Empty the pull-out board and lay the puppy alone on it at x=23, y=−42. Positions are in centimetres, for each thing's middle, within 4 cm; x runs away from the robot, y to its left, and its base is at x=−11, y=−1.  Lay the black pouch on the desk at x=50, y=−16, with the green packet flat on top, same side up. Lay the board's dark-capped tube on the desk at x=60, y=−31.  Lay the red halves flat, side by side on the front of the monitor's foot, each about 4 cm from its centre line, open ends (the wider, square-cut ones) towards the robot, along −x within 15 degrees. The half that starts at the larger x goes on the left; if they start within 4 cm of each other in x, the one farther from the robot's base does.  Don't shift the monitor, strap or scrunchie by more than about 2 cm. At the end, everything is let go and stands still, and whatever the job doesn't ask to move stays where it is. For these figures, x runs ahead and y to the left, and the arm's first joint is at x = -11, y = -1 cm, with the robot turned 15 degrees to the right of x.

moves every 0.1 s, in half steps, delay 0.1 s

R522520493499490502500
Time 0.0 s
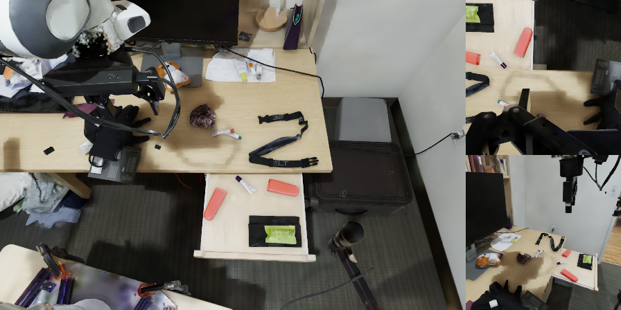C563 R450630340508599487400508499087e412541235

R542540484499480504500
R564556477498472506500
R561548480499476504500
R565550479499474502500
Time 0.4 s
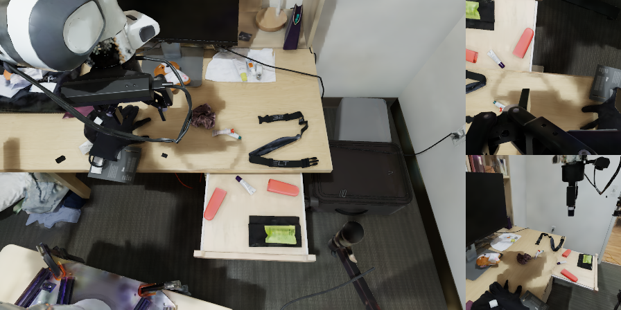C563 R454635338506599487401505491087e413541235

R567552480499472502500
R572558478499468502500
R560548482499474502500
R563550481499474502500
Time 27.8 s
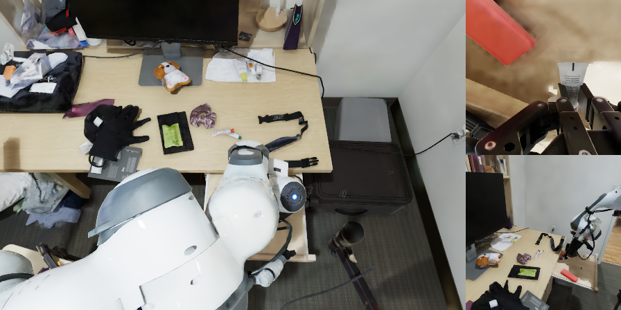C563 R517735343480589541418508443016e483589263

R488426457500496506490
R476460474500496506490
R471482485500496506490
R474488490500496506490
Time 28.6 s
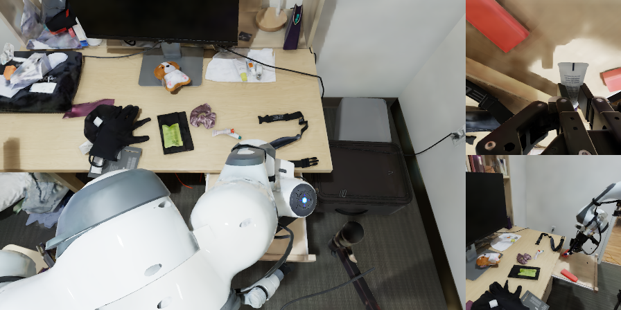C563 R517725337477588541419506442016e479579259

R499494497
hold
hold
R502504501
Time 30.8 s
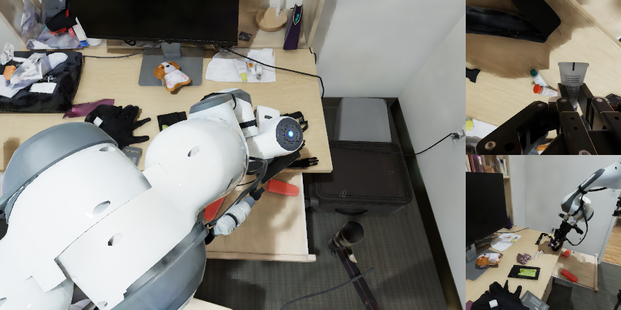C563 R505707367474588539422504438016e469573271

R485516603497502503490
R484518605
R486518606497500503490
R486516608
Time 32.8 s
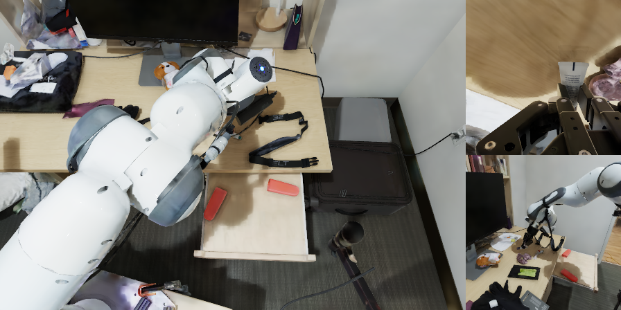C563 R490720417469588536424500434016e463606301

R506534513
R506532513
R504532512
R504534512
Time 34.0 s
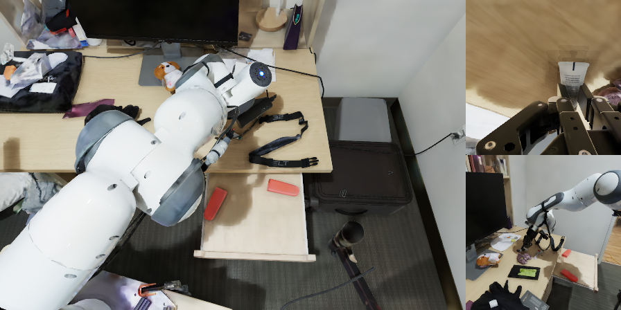C563 R490726419469588536424500435016e463611302

R500506504497502501524
R502500501497500501524
R503498499499500502522
R503496499500500500512
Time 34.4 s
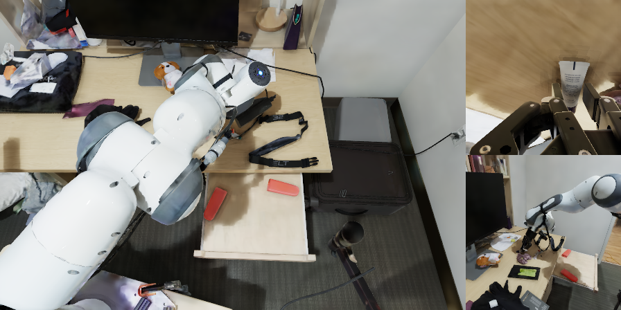C563 R490727419470588535424499435032e462613303

hold
R497500497
R497500497
R497500497
R497500497
R497500497
R497500497
R497500497
R497500497
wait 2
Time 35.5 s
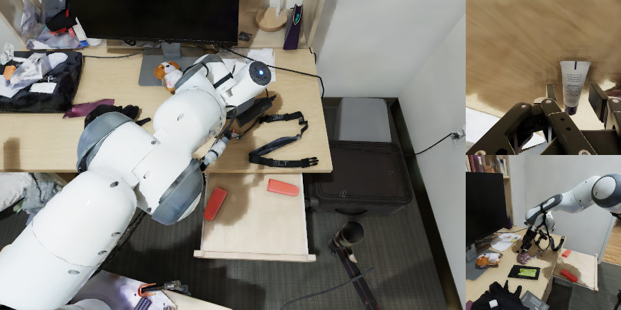C563 R491727419469588535424499435040e462614303

hold
R503496499
R503496499
R503496499
R503496499
R503496499
R500496500
R500496500
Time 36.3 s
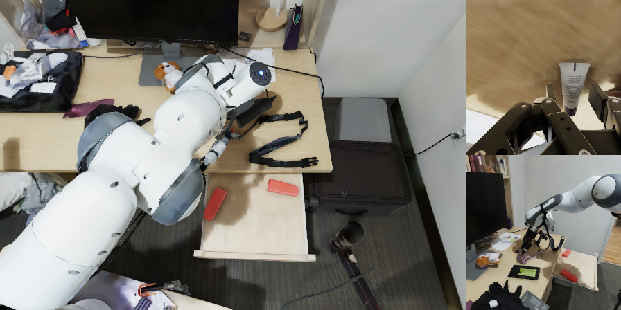C563 R491727419469589535424499436040e462613303

hold
hold
hold
hold
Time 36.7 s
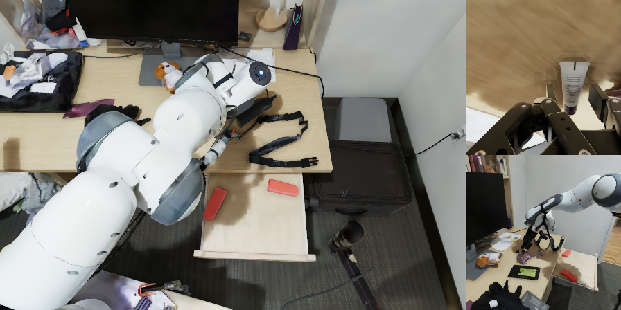C563 R491727419470589535424499436040e462613303

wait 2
R505480493
R511460487
R498426489501500498540
R482402491501500496540
R452406503500502494540
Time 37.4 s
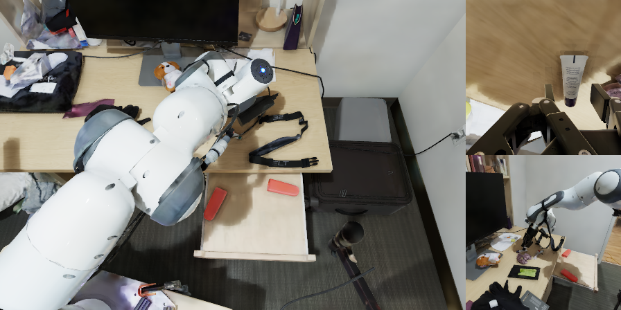C563 R492721419470588536423500436048e463608302

R427422513500504494534
R417444516498504495524
R411464520498506495514
R414472524498506493505
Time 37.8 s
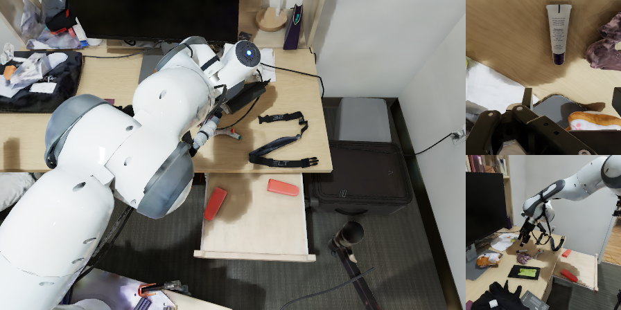C563 R483709422473589537423504436085e459597301

R420476526498506493500
R422476526499506491500
R426474528499508491500
R430474527499508491500
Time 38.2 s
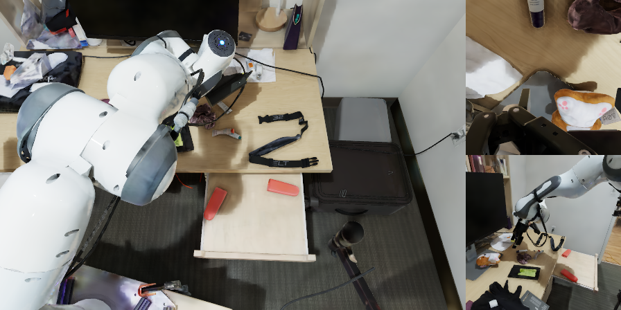C563 R469705426475589539423506437087e453592303

R428474529499508491500
R429476531499506491500
R436478529499506491500
R455484524499506491500
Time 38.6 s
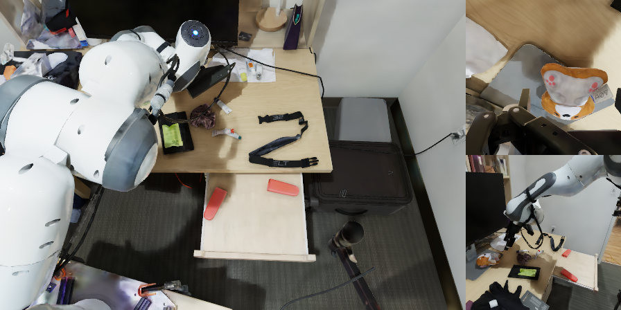C563 R458702430478589540422508438087e446589305

R464492521499506491500
R473498520498504493500
R476502519498504493500
R480502520498504495500
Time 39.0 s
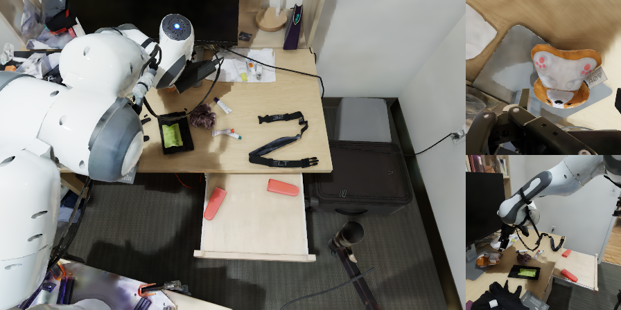C563 R449700434481589540421511439087e441587307

R483502522500504496500
R485500522500504496500
R487500523500504496500
R489500524
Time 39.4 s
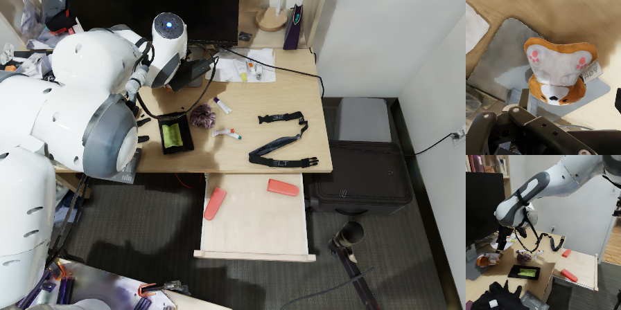C563 R446700435482590540421511440087e438587308

R488500526
R491500524
R497500525
R501500522
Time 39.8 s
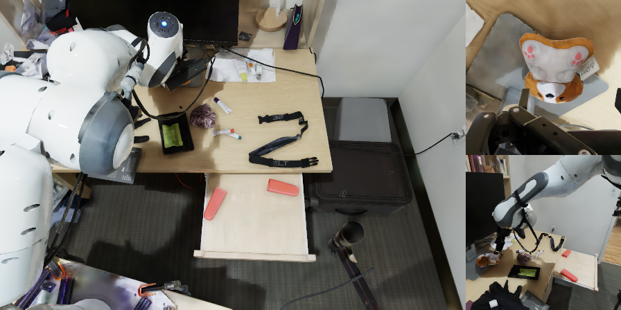C563 R443701435482590540421511440087e437587309

R505500521
R505500521
R505500521
R501500520
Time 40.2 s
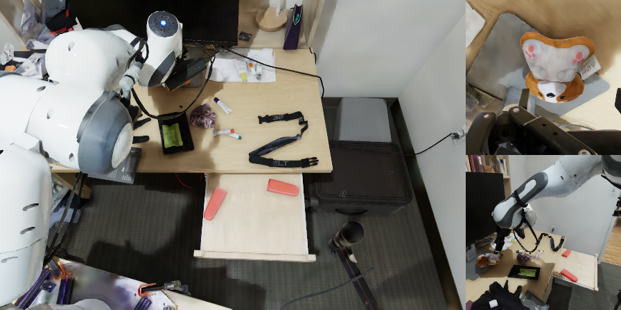C563 R444700436483590540421512440087e437588309

R498504516
R498508510
R500512504
R502510501
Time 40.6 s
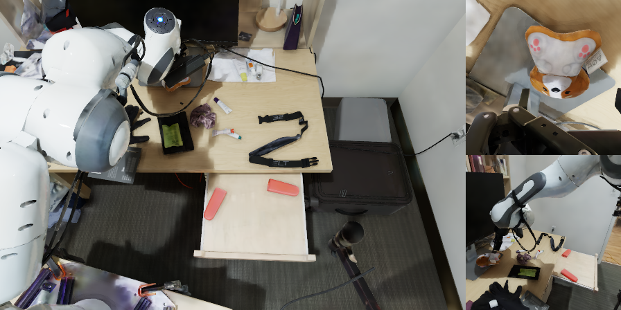C563 R443700438485590541420513441087e435588310

R503504499
hold
R499496497
R499496497
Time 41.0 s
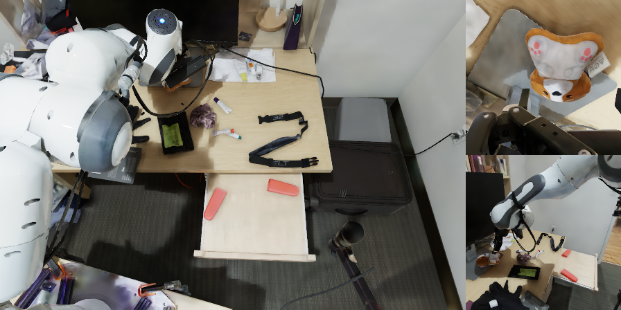C563 R444701439484590540420513441087e435590310

R500498496
R500498496
R500498496
R500498496
R500498496
R500498496
R495524509501498498500
R489550524501494496500
R484576537501492496500
R485570539503494497500
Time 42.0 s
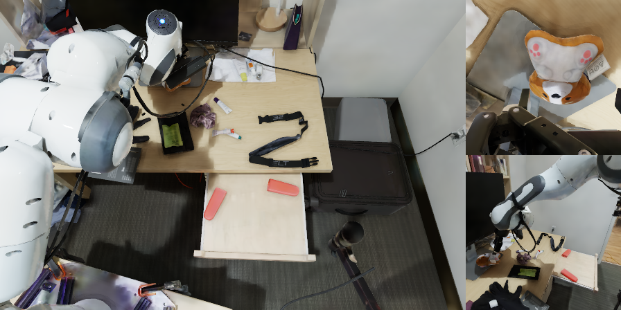C563 R443703439485591540421513440087e435592311

R486578548505496498500
R489582553
R491568552505498498500
R495558547505498498500
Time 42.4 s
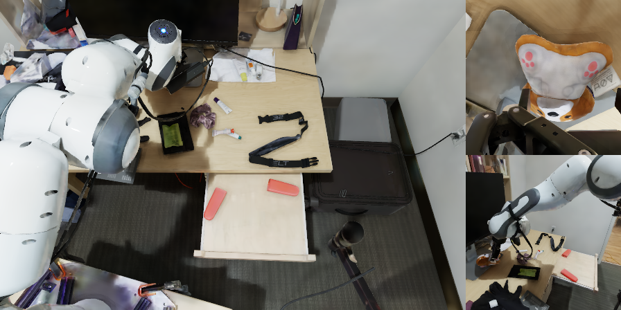C563 R441714442484591539422512439087e435601314

R497548542
R498534535
R500526530
R500518523
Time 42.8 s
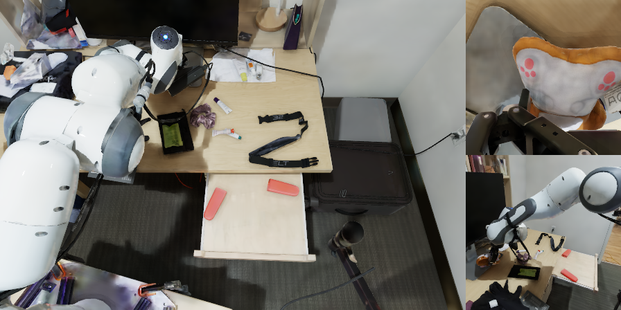C563 R440720445483590540422512439087e434609317

R499512519
R501508515
R500508513
R498508510
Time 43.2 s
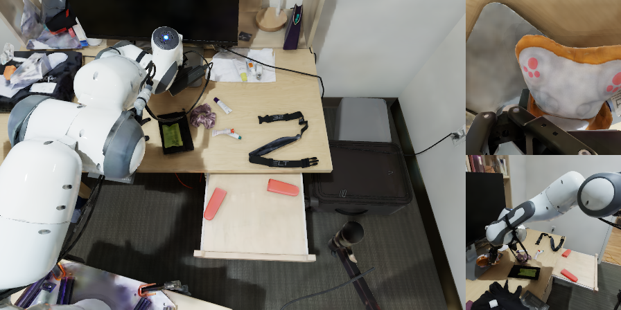C563 R440721447484590540422513439087e434612317

R499506508
R500504504501500498460
R502502501500500500460
R503498499500500500460
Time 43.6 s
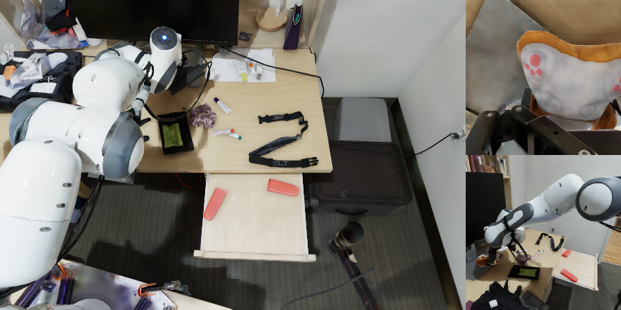C563 R440722448485590541423515438078e432614318

R501498498500500500460
R501498498500500500460
R500500496500500500460
R500500496500500500460
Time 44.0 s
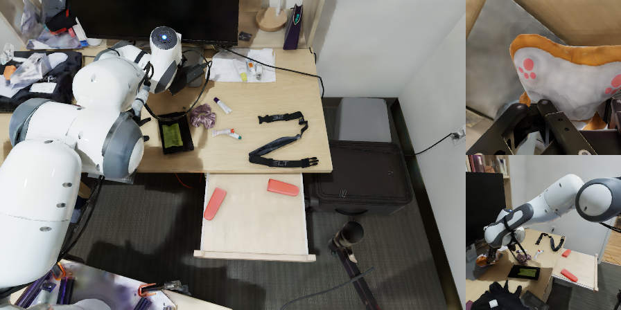C563 R440722449485590541423515438044e432614318

R502500494500500500460
R502500494500500500460
R502500494500500500460
R500500496
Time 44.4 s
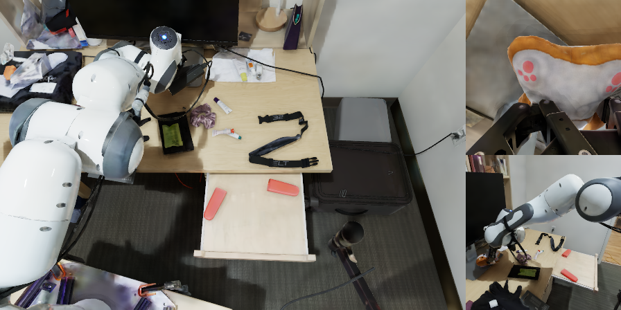C563 R440722449485590541423515438043e432614318

R500500496
R500500496
R500500496
R502482488
R506462479
R511430466
R515404454
R512378445
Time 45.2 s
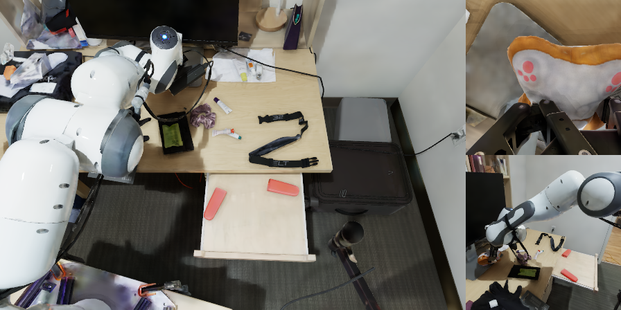C563 R442719447486590541423516439043e433609317

R508364437
R498394448
R489430460
R483466472
